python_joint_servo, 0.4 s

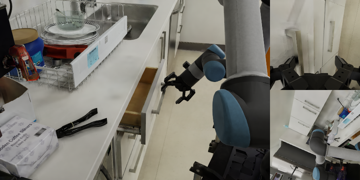R joints -247 -32 102 -155 -51 3, 495 -420 -140, 55 31 -77, -75 -22 -62, 85. Camera 111 563 556, 42 -73 -54, -87 -50 0
arm.servo_j([-4.309, -0.566, 1.778, -2.702, -0.892, 0.044])
arm.gripper.move(0.085)

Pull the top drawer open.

arm.servo_j([-4.359, -0.581, 1.811, -2.677, -0.902, -0.018])
